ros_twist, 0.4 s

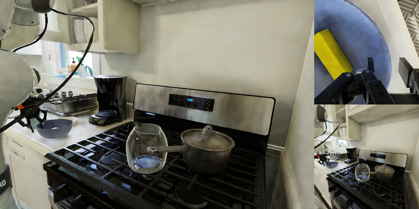R 341 475 52, 19 -9 -98, -86 46 -21, 38. Camera -78 -452 390, 85 47 -22, 49 -87 4

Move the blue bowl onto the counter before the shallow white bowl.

twist: {linear: {x: -0.060, y: -0.049, z: 0.136}, angular: {x: -0.01, y: 0.01, z: -0.01}}
gripper: {position: 0.052}
